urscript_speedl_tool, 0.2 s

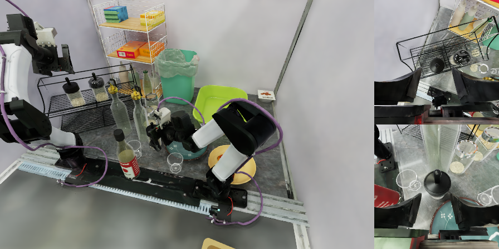R -132 605 572, -78 35 52, 55 1 83, 83. L -517 358 710, -11 60 80, 99 0 13, 83. Camera 682, 0 68 73, 100 0 0

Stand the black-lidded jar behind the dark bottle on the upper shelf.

speedl(in_tool([-0.034, -0.004, 0.045, 0.02, -0.10, 0.01]), a=5) # right
rq_move(1) # right
speedl(in_tool([0.000, 0.000, 0.000, 0.00, 0.00, 0.00]), a=5) # left
rq_move(1) # left
